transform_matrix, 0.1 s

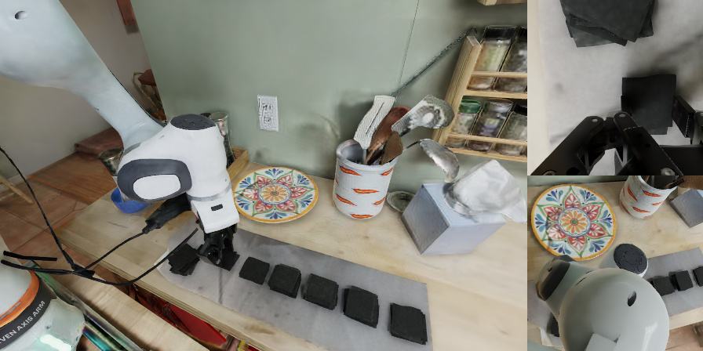R 306 -229 17, -2 1 -100, 99 14 -2, 44. Camera 34 -536 524, 68 44 -58, 49 -87 -7
matrix: -0.135 0.991 -0.017 0.306 0.991 0.135 0.011 -0.229 0.013 -0.015 -1.000 0.017; gripper: 0.044

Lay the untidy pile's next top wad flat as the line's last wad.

matrix: -0.153 0.988 -0.001 0.306 0.988 0.153 0.000 -0.234 0.000 -0.001 -1.000 0.017; gripper: 0.034
